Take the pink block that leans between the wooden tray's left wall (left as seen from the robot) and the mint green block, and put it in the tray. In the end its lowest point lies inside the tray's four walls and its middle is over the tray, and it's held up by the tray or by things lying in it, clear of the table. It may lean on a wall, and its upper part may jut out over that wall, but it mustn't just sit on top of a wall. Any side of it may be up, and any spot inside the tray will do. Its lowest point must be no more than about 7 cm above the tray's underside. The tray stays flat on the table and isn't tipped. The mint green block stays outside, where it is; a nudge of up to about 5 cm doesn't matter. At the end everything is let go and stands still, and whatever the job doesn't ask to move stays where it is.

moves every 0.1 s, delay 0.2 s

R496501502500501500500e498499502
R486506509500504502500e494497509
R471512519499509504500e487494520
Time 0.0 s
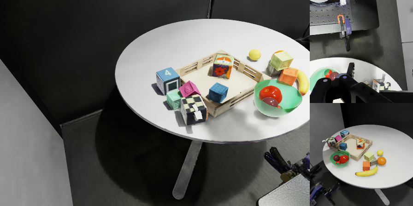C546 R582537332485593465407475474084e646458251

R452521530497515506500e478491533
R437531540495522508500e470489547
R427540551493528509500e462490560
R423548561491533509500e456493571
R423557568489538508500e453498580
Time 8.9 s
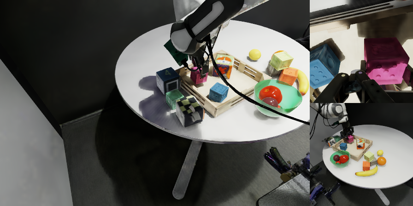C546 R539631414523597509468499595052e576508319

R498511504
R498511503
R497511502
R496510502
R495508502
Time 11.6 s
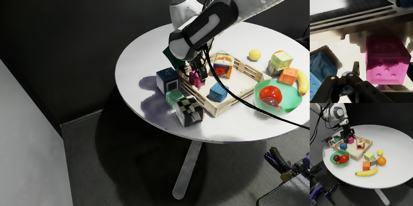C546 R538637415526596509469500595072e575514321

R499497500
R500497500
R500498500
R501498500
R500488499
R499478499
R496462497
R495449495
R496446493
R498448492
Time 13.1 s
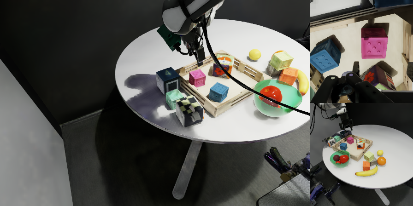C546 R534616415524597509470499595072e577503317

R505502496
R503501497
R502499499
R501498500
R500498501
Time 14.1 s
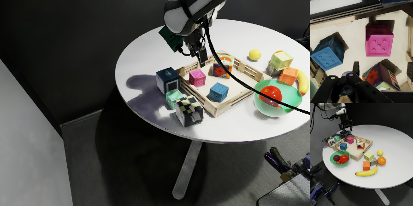C546 R536616414526596508470500595072e577502317

R499501501
hold
hold
hold
hold
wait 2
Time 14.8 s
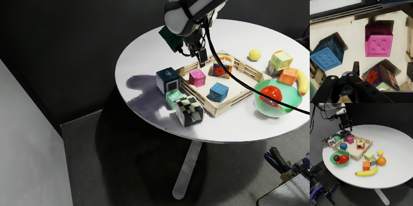C546 R535616414526596509469499595072e577502317

hold
hold
hold
hold
hold
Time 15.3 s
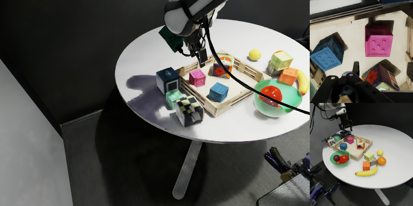C546 R535616414525596509469500595072e577502317

hold
hold
hold
hold
hold
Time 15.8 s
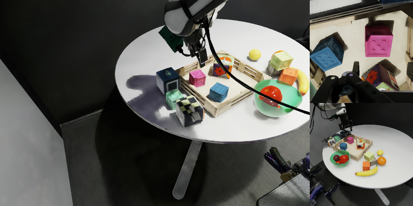C546 R535616414525596509469500595072e577502317

done
